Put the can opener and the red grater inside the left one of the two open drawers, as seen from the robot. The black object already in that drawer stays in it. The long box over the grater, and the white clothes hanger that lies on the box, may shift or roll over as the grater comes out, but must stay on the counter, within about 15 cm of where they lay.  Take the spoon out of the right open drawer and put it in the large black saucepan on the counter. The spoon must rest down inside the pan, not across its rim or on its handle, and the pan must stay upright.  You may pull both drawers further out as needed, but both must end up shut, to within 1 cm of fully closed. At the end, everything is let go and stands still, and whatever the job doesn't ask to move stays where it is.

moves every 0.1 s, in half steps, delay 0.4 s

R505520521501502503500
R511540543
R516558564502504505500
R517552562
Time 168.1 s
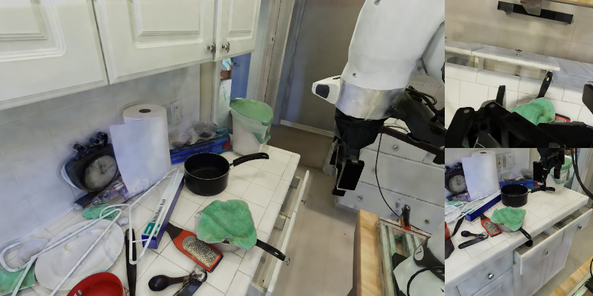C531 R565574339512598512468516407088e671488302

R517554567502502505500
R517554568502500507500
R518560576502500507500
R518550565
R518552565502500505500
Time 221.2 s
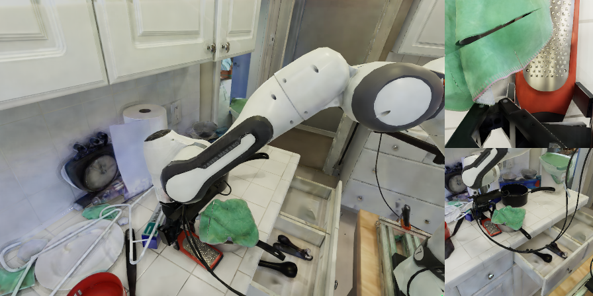C531 R480651355518598487444500417068e570526346

R501510498
R501510498
R494498489502504501490
R487488478502506501490
R480482462500512500490
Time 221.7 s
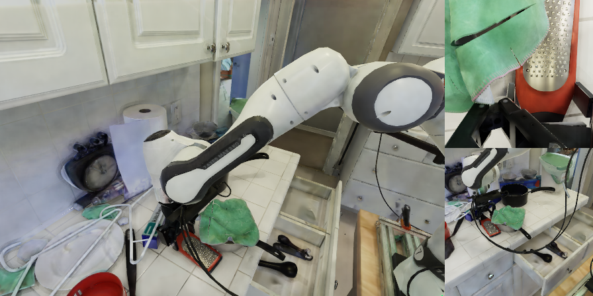C531 R479651355518598488443500418068e570526345

R474478449500516500490
R470472444500518500490
R466468444499518502490
R463464445499520502490
R462462449499520502490
R477464453500522500490
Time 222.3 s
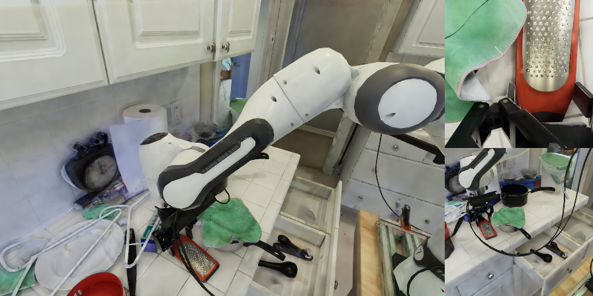C531 R477650348517598487436501423068e570526343

R491466456500522500490
R508470458500526500490
R521474457502528501490
R531478452502536501490
R537480443500542500490
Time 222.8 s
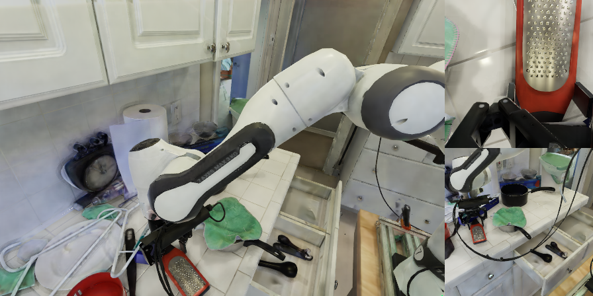C531 R474649336515598484426500433068e569525338

R537486442500548500490
R537492442501550498490
R533482448490540494490
R530470456476530489490
R522450466463516486490
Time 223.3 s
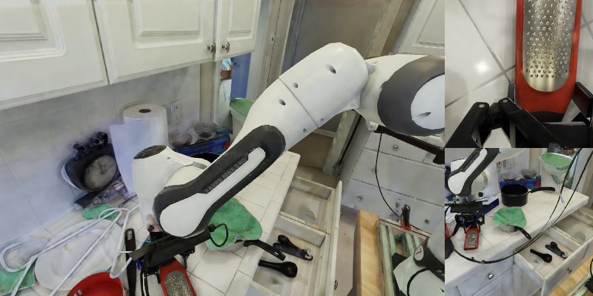C531 R476649326509598481412499453068e570521335

R518436470453508484490
R517430468446500484490
R507426466443494487490
R505440448455492494490
R501454430470492499490
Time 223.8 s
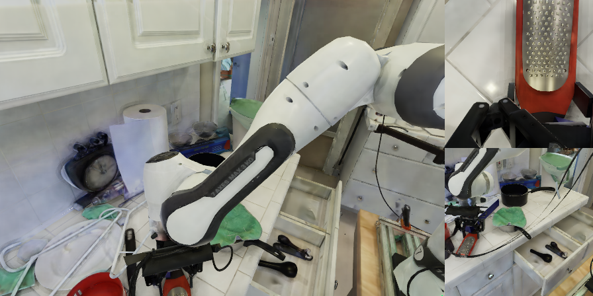C531 R481648318510594468404501474068e572518335

R505468414482492502490
R511474404489490502490
R517478406492492503490
R519478411495494502490
R526466422500494504490
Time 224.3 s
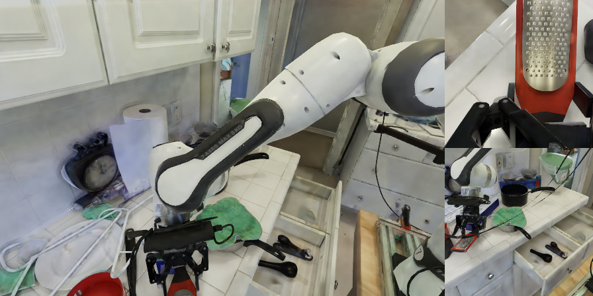C531 R484641310515585449403502475068e574518340

R529454430505494504490
R529426451518486509490
R530404471529478513490
R532384489538472517490
R535376503546468520490
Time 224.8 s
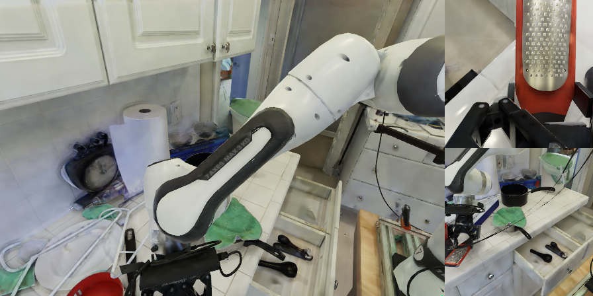C531 R487641294517584448404501471068e574516336

R530404511535476515490
R524436516522486509490
R516466519511492504490
R508486523506494502490
R504492519506494502490
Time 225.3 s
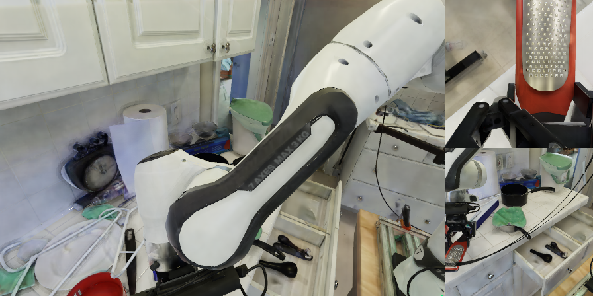C531 R491626287515593467409500458068e582505327

R499490513504494501490
R497486507504494501490
R499486504
R499488502
R501492498
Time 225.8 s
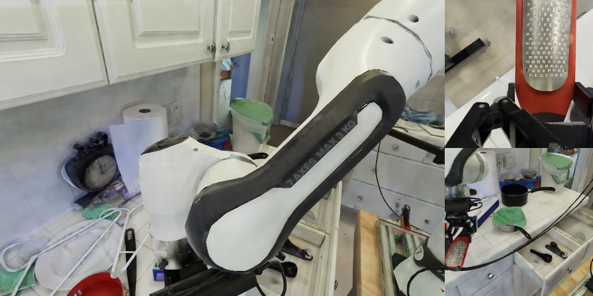C531 R494624289514595472410500457068e586500325

R503496497
R503500497
hold
hold
hold
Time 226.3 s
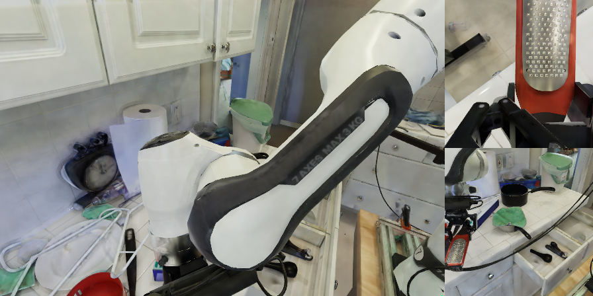C531 R493622290513595473411500455068e587499325

hold
R496500500
R496500500
R496502500
R496502499
R496502499
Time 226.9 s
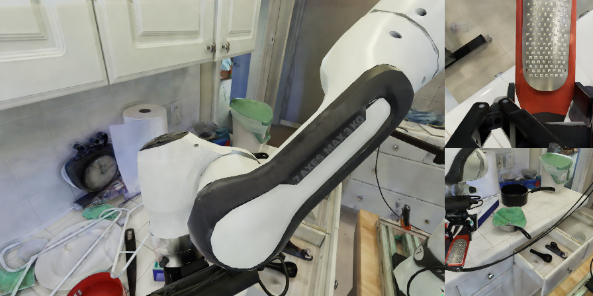C531 R494622290514595473411501455068e587499325

R496502499
R498504499
R498504499
R498504499
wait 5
R523500519499484504490
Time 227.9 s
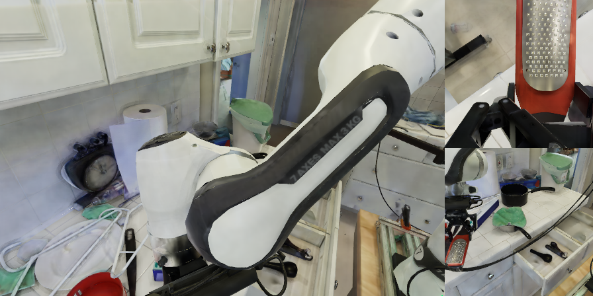C531 R493622290514595473411501455068e587500325

R546502537498468506490
R569502554497456507490
R586500565498452510490
R596494569498450510490
R598490568499448513490
R598490568499448513490
R599492566501448513490
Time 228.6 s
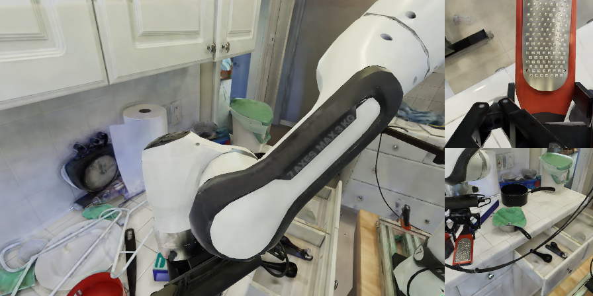C531 R498624295517595473421497439068e589498327

R598494568501448515490
R596496567501448515490
R596496567501448515490
R596496569502448516490
R594496568502448518490
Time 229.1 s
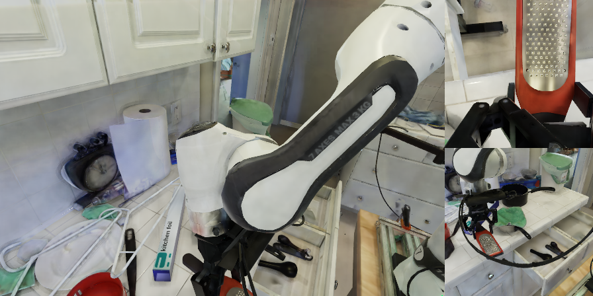C531 R512623307521595476446491416068e597493329

R594496568502448518490
R594494568502446518490
R593494570502446518490
R593494570502448518490
R592494572502448518490
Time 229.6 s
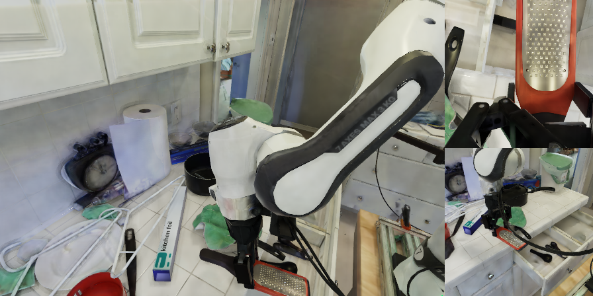C531 R525624318522596480474486404068e605488329

R592496574502448518490
R592496574502448518490
R591494571502448518490
R591494571502448518490
R589494570502448518490
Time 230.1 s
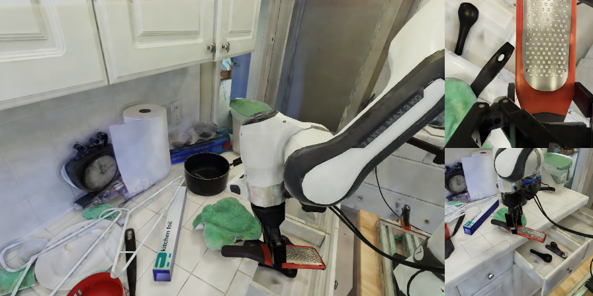C531 R540625330521597485513482403068e616484326

R589494570502448518490
R589494570502448518490
R587494570502448518490
R587496570504448519490
R586496567504446519490
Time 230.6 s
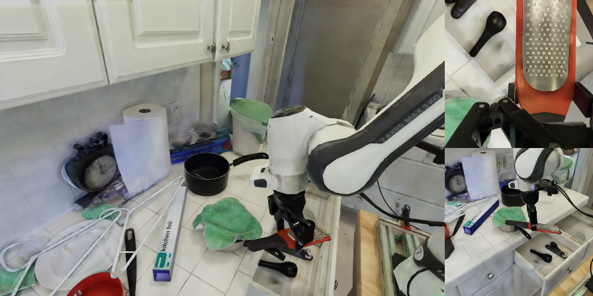C531 R555625342519598488546481413068e626481323

R580504561502446518490
R574512554501446520490
R563536543502458518490
R553558535502468516490
R545570528503478514490
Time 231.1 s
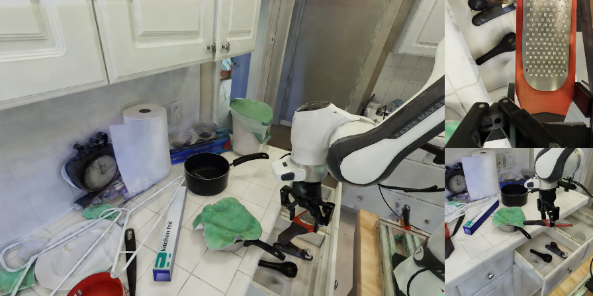C531 R569626355516598492574483435068e634480322

R533586519504484512490
R522596515505488510490
R515604512503490508490
R512582509502492505490
R503584508504500506490
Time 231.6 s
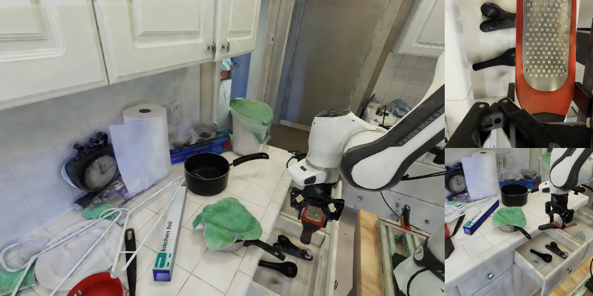C531 R577635362510599494587489452068e633481325

R495586509505506508490
R486594508507510509490
R489576506505510508490
R486582503506514507490
R480586501508516507490
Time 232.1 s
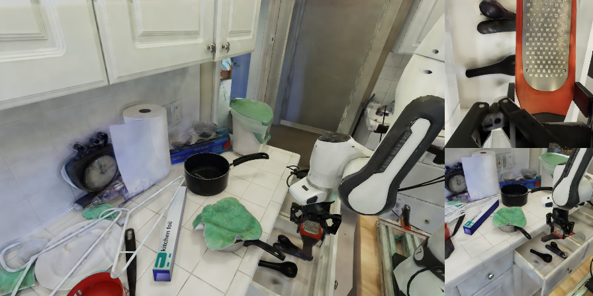C531 R579650362507600496590492456068e617485336

R476590501508518507490
R481572499507516505490
R485568501507514503490
R486560503509514504490
R485552505510514502490
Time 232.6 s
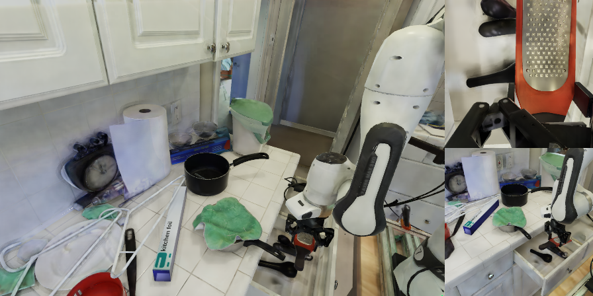C531 R577663362503600498589496454068e602494346

R489546506510512502490
R492536510510510502490
R497528514510510502490
R500520517510508502490
R502516518507508503490
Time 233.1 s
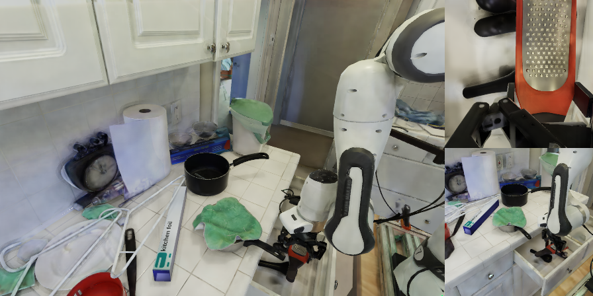C531 R574677360503600499586497450068e588507352

R501514515507508503490
R501514513507508503490
R501514513507508503490
R502510511507508503490
R502506511507508503518
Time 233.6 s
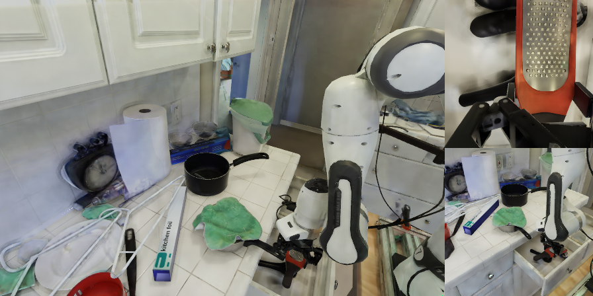C531 R574682360504600500586497449068e582513353

R502500511507506503518
R502498511507506503518
R502494511507506503511
R502494511507506503500
R505494508508506501500
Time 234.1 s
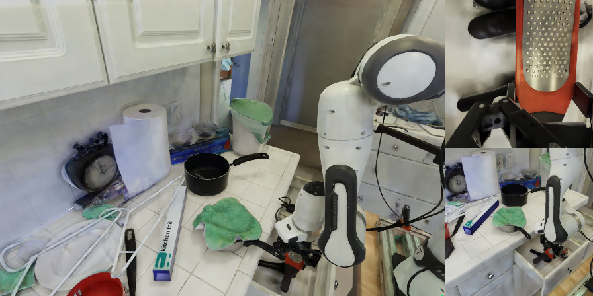C531 R574685360504600500586497449074e580516353

R507494505506504500500
R508494501
R507494498
R506496500
R504496501
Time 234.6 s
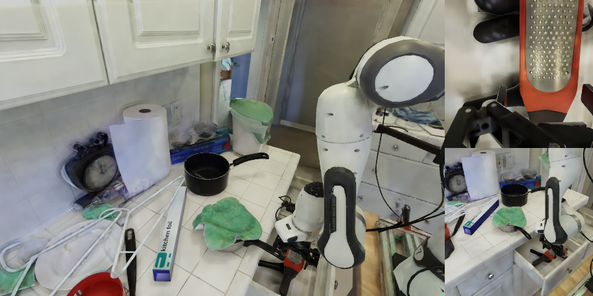C531 R573685362503600504584499446086e579517353

hold
hold
R498496499
R498496499
R498496499
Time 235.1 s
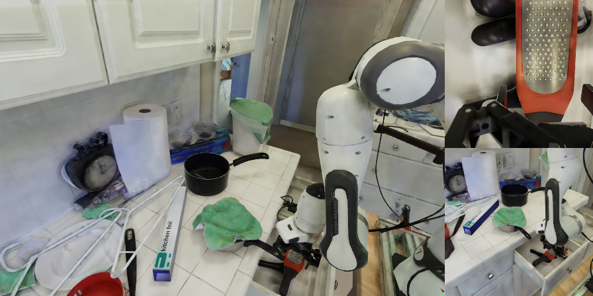C531 R574685362503600505584500446086e579517351

R498496499
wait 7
R501458498495516502500
R503416497494532504500
R515386501492546505500
R528370506492554505500
R546384513491556501493
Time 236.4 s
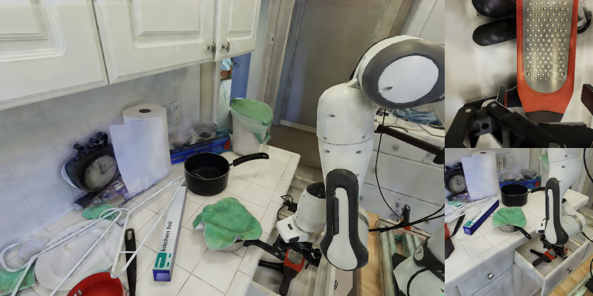C531 R574684362503600504584500445086e582513351

R564406518491556496492
R577430523490556494488
R582448527490556494493
R559468520493542495495
R560472523493542495494
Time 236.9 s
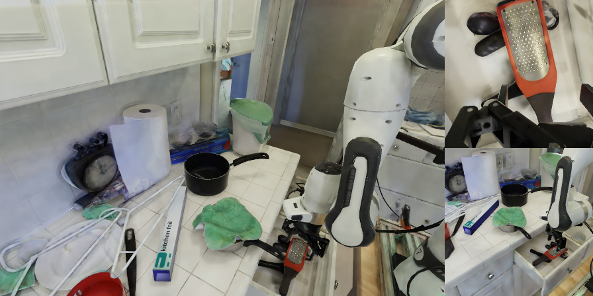C531 R579666364502600499563498422078e598499351

R562474524491544495493
R543480516493534495500
R551476524493538495494
R558472527493544495494
R543478521495534496495
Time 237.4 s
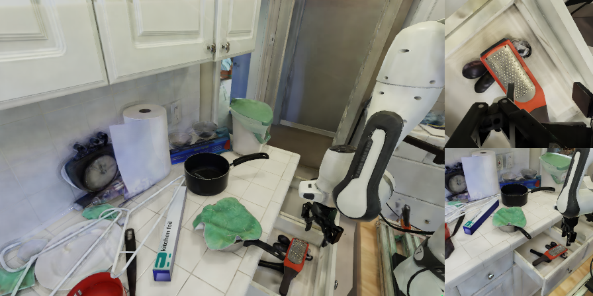C531 R592660368505600492538491408065e613490350

R552474526493538495493
R559472529491542495493
R546478524493534495500
R554482527496538494494
R558486527496544494494
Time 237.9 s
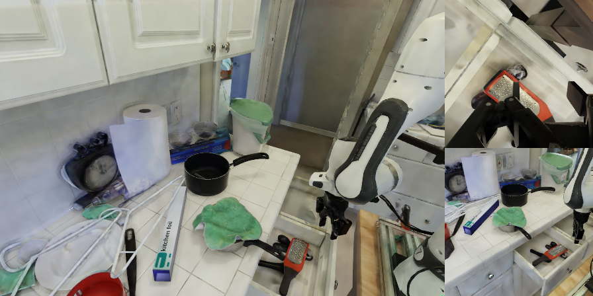C531 R603656372505599486516486402056e621487349

R566496523497552490491
R571504521500554489500
R571514516501554485490
R570522512501554485495
R558546511505546487494
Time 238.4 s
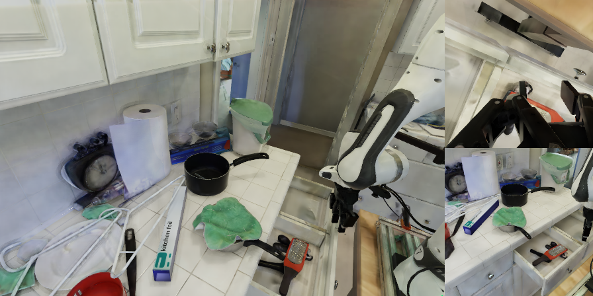C531 R614653376505598481489482402045e627485347

R548570514506538490500
R532592512507524494500
R515608510507516498500
R490598520507510505500
R470584527506506511500
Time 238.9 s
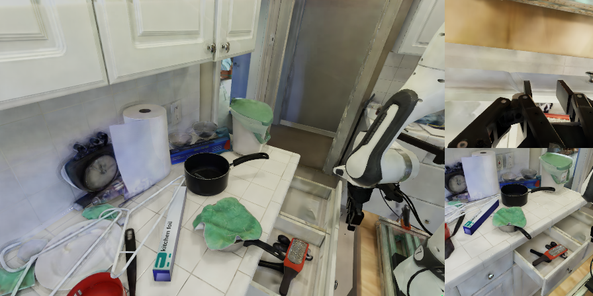C531 R625655377505598481461484410034e629486351

R453560540508506518500
R442540546510504523500
R434528550510504525500
R429522552510504525500
R418518558510502525500
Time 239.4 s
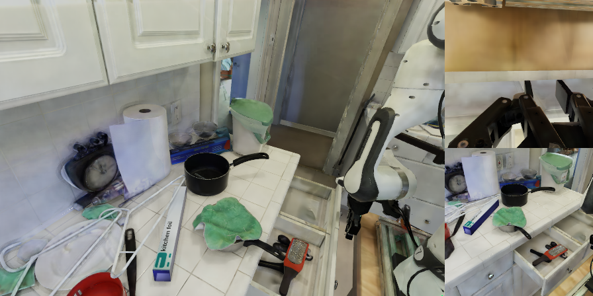C531 R626668378501599485453488413033e631497369

R401518567513502527500
R390518575513502527500
R382518579515502529500
R379518580514504531500
R379518580514506531500
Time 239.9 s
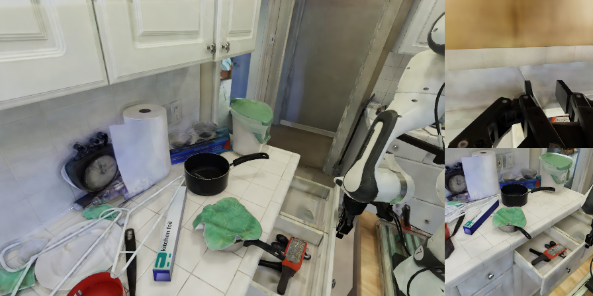C531 R619670382490599489452485414033e640501376

R381518581514508531500
R382518579513508533500
R383516577513508533500e554586559
R383516577513508533500
R384516578515508534500
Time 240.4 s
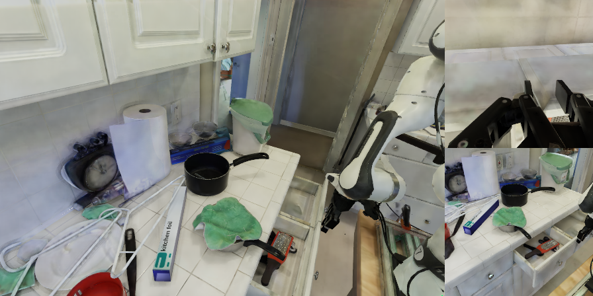C531 R606671389478597494453484413033e647507381

R385516576515508534500
R385516576515506534500
R387516577515506534500
R390514574514504531500
R396512571513504528500
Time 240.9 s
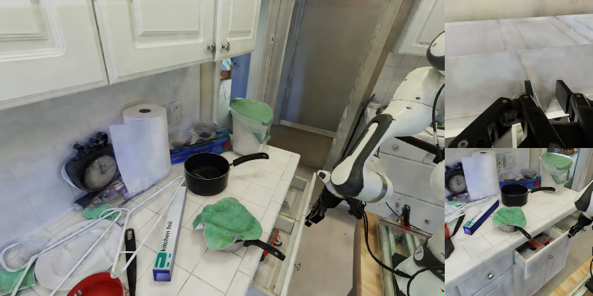C531 R593671396464593500452482414033e654515387

R401512567510504523500
R405510564511504521500
R407510563511504521500
R410510562512504520500
R424510554509504516500e487560527
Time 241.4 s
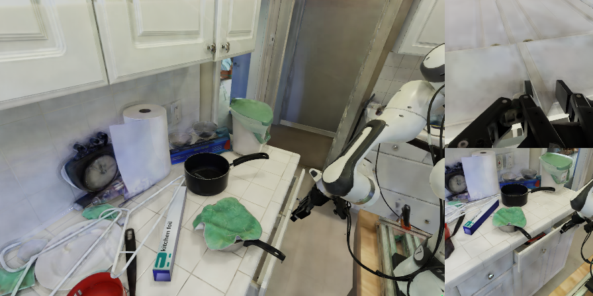C531 R581673403454588505453480414033e658525392

R437510547508502512500
R478506524506502507505
R514502503504502501505
R536500490503502499500
R552488477500502496514
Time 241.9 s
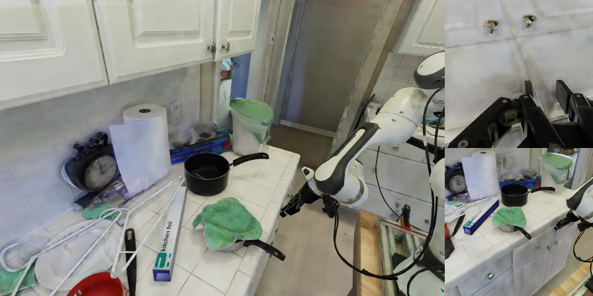C531 R572673408448585507454478414033e659531394

R560478472498500493514
R550476476498500493511
R545468479497498490519
R541464477496498488517
R539456476494498487532
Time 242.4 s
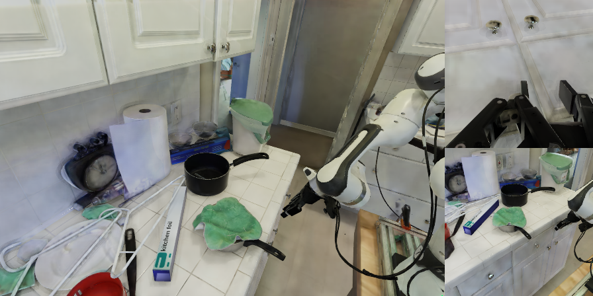C531 R577672406448585507453479414051e661529393

R539448476494498487523
R531458482495500490515
R523472490497500492506
R513486494
R503494497
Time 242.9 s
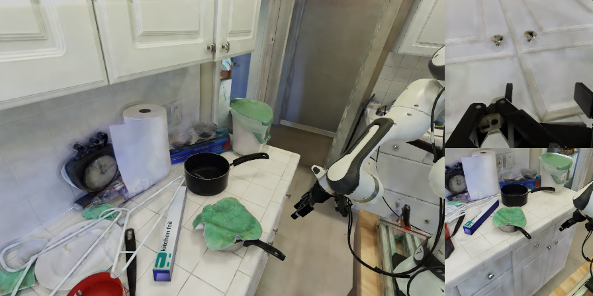C531 R584667403453588505454481413082e661520388

R498496499
R496498500
R497498503
R499498504
R499498504
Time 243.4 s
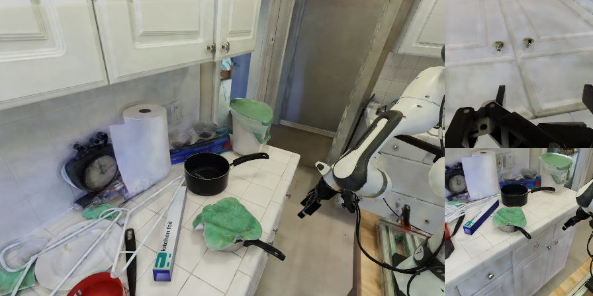C531 R587664401456590504454482413088e660513384

R499498504
hold
hold
hold
hold
